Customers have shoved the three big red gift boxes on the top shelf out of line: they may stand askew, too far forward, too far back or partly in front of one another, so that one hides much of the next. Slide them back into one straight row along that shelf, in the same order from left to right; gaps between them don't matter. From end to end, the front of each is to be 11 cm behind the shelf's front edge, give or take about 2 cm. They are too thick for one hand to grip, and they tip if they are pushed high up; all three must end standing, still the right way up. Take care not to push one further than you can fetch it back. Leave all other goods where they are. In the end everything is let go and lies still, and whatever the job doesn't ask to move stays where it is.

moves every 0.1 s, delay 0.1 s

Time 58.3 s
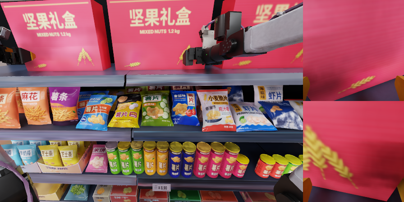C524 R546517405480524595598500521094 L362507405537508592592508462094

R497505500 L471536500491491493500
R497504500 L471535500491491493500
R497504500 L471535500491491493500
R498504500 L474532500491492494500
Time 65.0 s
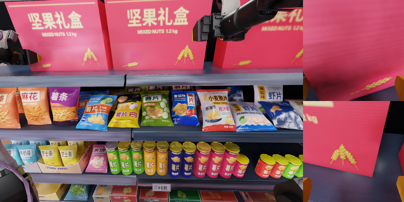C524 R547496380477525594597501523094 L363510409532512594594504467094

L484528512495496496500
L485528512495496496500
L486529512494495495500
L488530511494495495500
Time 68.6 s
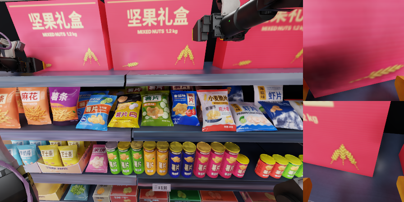C524 R547496380477525594597501524094 L364520411530516594595496470094

L512486495503501502500
L512485496503501502500
L511485497503502501500
L511485497503502501500
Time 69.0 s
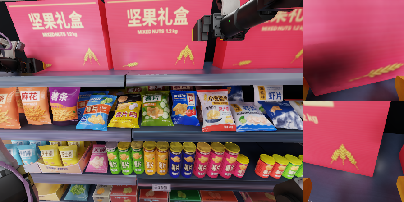C524 R547496380477525594597501524094 L364520411529516594596498471094

L511485497503502501500
L511485497502502501500
L511485498502502501500
L510486499502502501500
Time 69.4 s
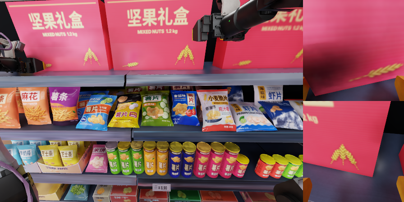C524 R547496380477525594597501524094 L364520410528516595596498472094

L509489499502503501500
L508492500502503501500
L507495501502503501500
L506496501502503501500
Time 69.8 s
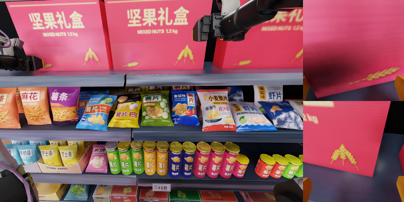C524 R547496380477525594597501524094 L365518410528516595596498472094

L506496501502503501500
L506496501502502501500
L506497501
L505497502
L503497502
L501499502
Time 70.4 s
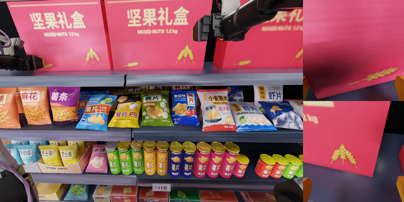C524 R547496380477525594597501524094 L366517409529515594596498471094

L500499502
hold
L499501501
L498501501
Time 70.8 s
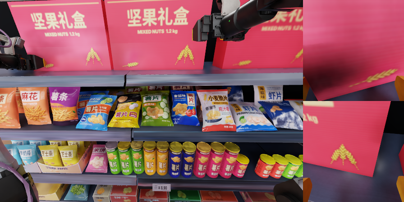C524 R547496380477525594597501524094 L367516410530514594595499470094

L498502501
L497502501
L497502501
L498502501
L498502501
L496500493
L494499485
L493489470
L492479455
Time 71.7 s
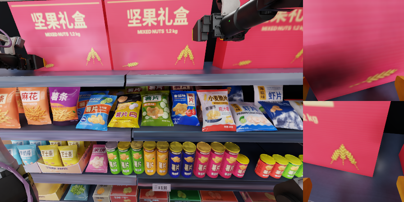C524 R547496380477525594597501524094 L367516409530514594595499469094

L493466446
L495459442
L495460446496498497500
L493463453494497495500
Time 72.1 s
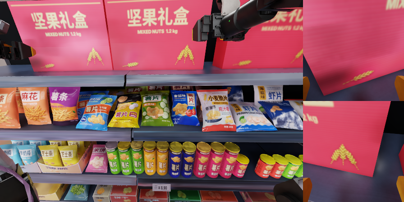C524 R547496380477525594597501524094 L370501396532510594594506467094

L490484467492497493500
L489504479491496492500
L487519488490496490500
L484523493491495491500
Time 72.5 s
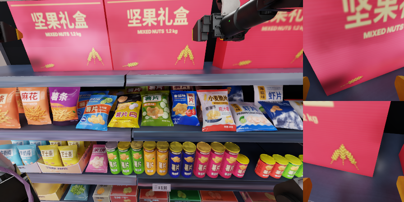C524 R547496380477525594597501524094 L372488387534510594593509465094

L482520494492495492500
L481518494493495494500
L483516495494495494500
L486515499495496495500
